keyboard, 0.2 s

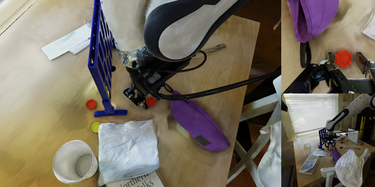R 31 518 236, 22 94 -27, -77 0 -64, 46. Camera 531, 0 89 45, 100 0 0

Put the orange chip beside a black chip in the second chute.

> x40
